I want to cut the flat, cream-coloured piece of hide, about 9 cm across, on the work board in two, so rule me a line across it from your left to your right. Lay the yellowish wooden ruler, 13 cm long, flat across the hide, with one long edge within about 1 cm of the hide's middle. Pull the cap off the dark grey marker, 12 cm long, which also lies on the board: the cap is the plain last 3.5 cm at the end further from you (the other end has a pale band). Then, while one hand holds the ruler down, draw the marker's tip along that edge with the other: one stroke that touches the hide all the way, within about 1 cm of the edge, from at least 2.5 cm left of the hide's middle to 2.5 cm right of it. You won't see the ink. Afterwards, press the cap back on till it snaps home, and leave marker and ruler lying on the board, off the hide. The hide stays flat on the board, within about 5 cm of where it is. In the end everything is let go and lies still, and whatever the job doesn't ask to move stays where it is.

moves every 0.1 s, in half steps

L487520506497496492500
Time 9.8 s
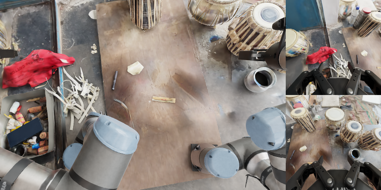C575 R595634321500587549600500499088 L372637325502587549600499498088

L453574521492484474500
L419646538481470449500
L395714549472458432500
L412688542475464440500
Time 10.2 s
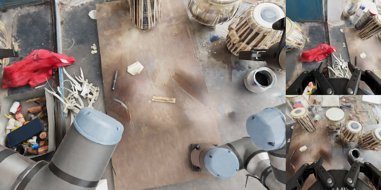C575 R595634321500587549600500499088 L363651329512589544598482509088

L420704536472462439500
L444672528476470448500
L461628518482478464500
L478584511488486476500
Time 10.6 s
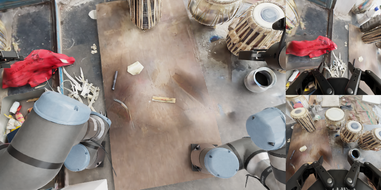C575 R595634321500587549600500499088 L356671332526589538590463524088

L489546505494492487500
L495524503497496495500
L497512502
L498506501
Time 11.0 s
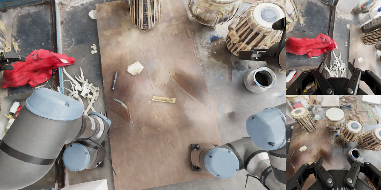C575 R595634321500587549600500499088 L354676333528589537588461527088

hold
hold
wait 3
L508502504499502498500
L526514516493506497500
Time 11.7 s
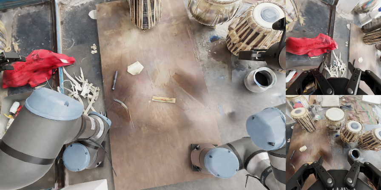C575 R595634321500587549600500499088 L355676333528589536588461527088

L555532532488510496500
L590554551479516495500
L629574568470524496500
L666594579462530498500
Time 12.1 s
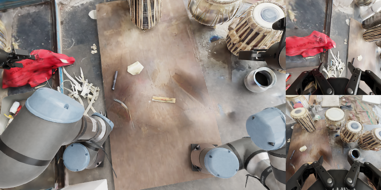C575 R595634321500587549600500499088 L364682339532591527589461525088

L701612581454534501500
L731626577450540506500
L687600557460532506500
L702604546459534512500
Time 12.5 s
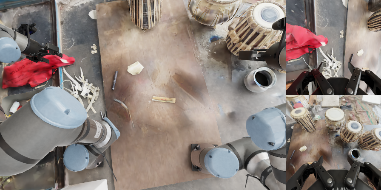C575 R595634321500587549600500499088 L389695348534594505592466518088

L717608533459536519500
L741618523457540526500
L693594513466532521500
L701596500470534526500
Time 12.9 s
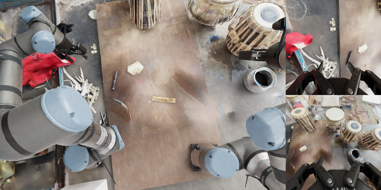C575 R595634321500587549600500499088 L414708351525596485597476509088

L700596489472534530500
L706598477474536533500
L702596468477536536500
L683586464480534534500
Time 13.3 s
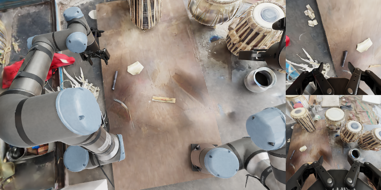C575 R595634321500587549600500499088 L438719349510595471599489496088

L653570463486530529500
L611552470491522521500
L571534479495514513500
L540520487497508510500
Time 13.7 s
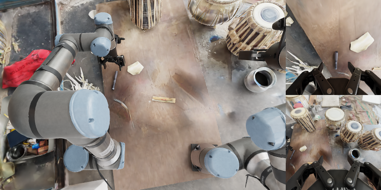C575 R595634321500587549600500499088 L453726346497594467599498486088

L520510493498504504500
L509506496
L504502499
hold
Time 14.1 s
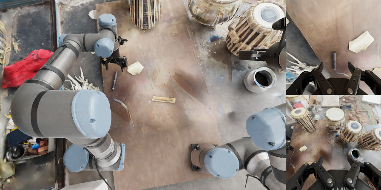C575 R595634321500587549600500499088 L455727345495594466599500485088

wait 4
R489512508499494498500
R457546526494480495500
R407600548486456488500
R350664564477428482500
R365646556481436484500
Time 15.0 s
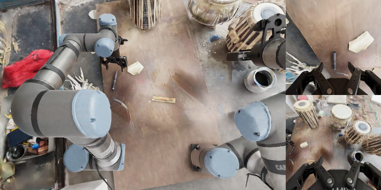C575 R586644326497589545599496514088 L455727345495594466599500485088

R325694547476416480500
R367650530482436485500
R330700512476414480500
R370656503482434485500
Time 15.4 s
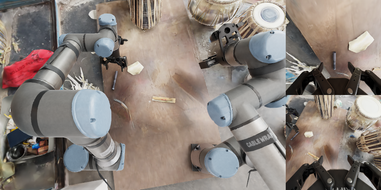C575 R569662331492593536591492540088 L455727345495594466599500485088

R336708479478412479500
R375662475482430485500
R352708446479410481500
R345736411476396480500
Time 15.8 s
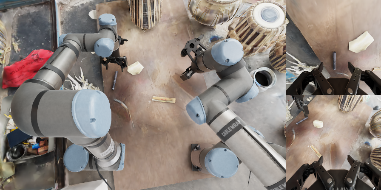C575 R550687328488597523569491572088 L455727345495594466599500485088

R375696419480414485500
R382708395478406483500
R401696381477408485500
R421680377480412485500
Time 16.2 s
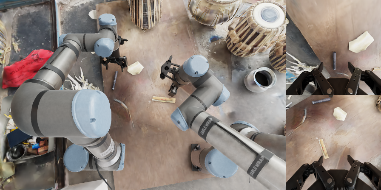C575 R534712317489599510536495593088 L455727345495594466599500485088

R442646394482428488500
R466598424488450494500
R482558454492470496500
R492530474496484498500
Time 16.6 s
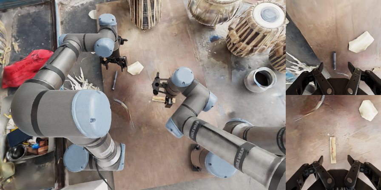C575 R529726306491600501512500599088 L455727345495594466599500485088

R496514488499492498500
R498508494
R499504498
hold
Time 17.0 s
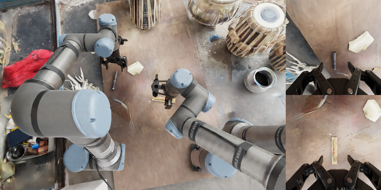C575 R528727305491600501509500600088 L455727345495594466599500485088

hold
hold
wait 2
R497508500500502500460 L499510498500500500460
R497516500500502500460 L498518497500498500460
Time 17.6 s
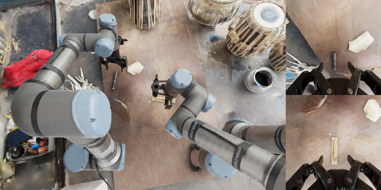C575 R528728305492600501509500600088 L455727345495594466599500485088

R494522499500502500460 L497526495500498500460
R494526499 L497530495
R494522499500502500466 L497526495500498500460
R496520501500502500482 L498524497500498500470
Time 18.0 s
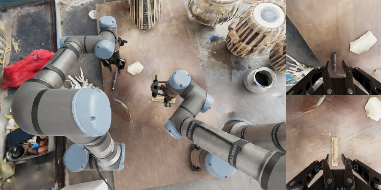C575 R528731305492600501510500599048 L455730345495594466599500486049

R497520500 L498524497500498500485
R497520500 L498524497500500500487
R497520500 L498524497500500500490
R497518500 L498522497
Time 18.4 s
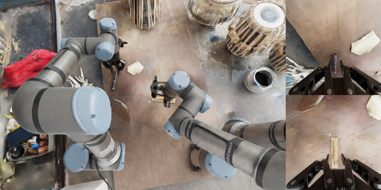C575 R527733305492600501511500599047 L455732344495594466599500486034

R497514500 L499518498
R499512498 L499516498
R499512498 L499516498
R499512498 L499516498
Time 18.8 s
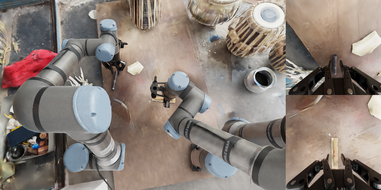C575 R527734305492600501511500599047 L454734344495594466599500486034

R499512498 L499516498
R500512500 L499514498
R500510500 L499514498
R500510500 L497512500
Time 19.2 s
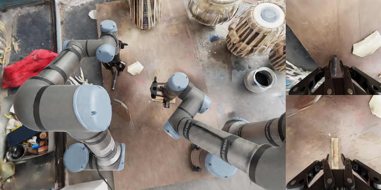C575 R527736305492600501511500599047 L454735344495594466599500486034

R500508500 L497510500
R500508500 L497510500
R500508500 L500510500
R500508500 L500510500
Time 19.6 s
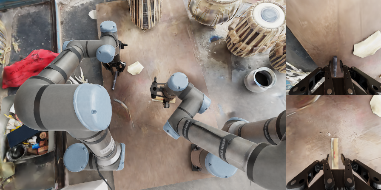C575 R527737305492600501511500599047 L454736344496594466599500486034

R500508500 L500512500
R500508500 L500512500
R500508500 L499512498
R500508500 L499512498
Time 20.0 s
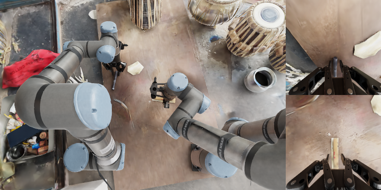C575 R527738305492600501511500599047 L454737344496594466599500486034

R500508500 L499510498
R502506499 L500508500
R502506499 L500506500
L500506500
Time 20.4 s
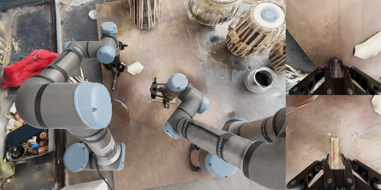C575 R527738305492600501511500599047 L454738344496594466599500486034

L500504500
hold
hold
hold
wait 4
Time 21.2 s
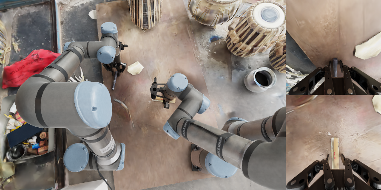C575 R527739305492600501511500599047 L454739344495594466599500486034

R498498501500500500460 L500500500500498500466
R498498501500500500460 L500500500500498500466
R498498501500500500460 L500500500500498500466
hold
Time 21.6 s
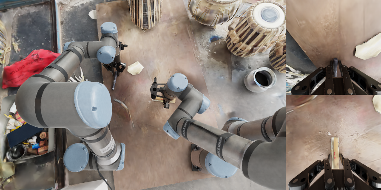C575 R527739305492600501511500599033 L454739344495594466599500486021

R498498501500500500461 L502500499500500500473
R500500500500500500475 L500500500500500500485
R500500500500500500475 L500500500500500500485
R500500500500500500475 L500500500500500500485
hold
R500488500 L500488500
R500476500 L500476500
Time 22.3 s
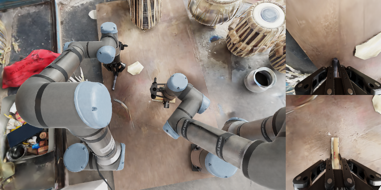C575 R527738305492600501511500599026 L454738344495594466599500487015

R500476500 L500476500
R500470500 L500466503
R500464500 L500460503
R500470500 L500466503
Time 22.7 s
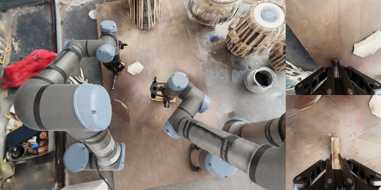C575 R527735305492600501511500599026 L454735344495594466599500487015

R500478500 L500474503
R500488500 L500484503
R500494500 L500490503
L500494503
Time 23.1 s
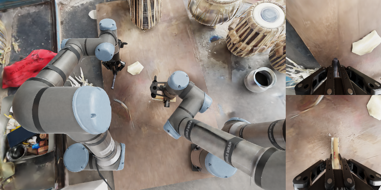C575 R527733305492600501511500599026 L454733344495594466599500487015

hold
hold
hold
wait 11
R494500509500498500490 L497498500499488498490
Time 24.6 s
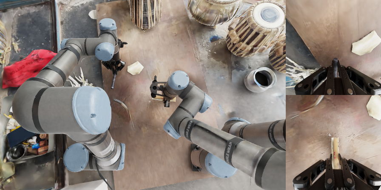C575 R527733305492600501511500599026 L454733344496594466599500487015

R485500518500496500490 L494496499497476500490
R482500523500494500490 L492496499496470498490
R476498529500492500490 L493496500496468498490
R473498531500492500490 L491494501498468497490
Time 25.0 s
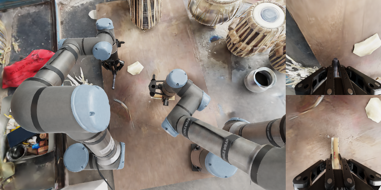C575 R525733308492600501509500600026 L453732344500593464600499497015

R471498535499490498490 L492494503499470498490
R469498536497490500490 L492494503499470498490
R473500534497490500490 L494494502499474498490
R473500534498490501490 L496494501499476498490
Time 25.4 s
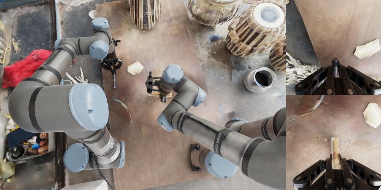C575 R522732312492600500505501600026 L452732344505593464600498509015

R473500534500490500490 L496494501497478500490
R471500535500490500490 L496494501497480500490
R470498538500490500490 L496494501497480500490
R470498538499490498490 L494494502499480498490
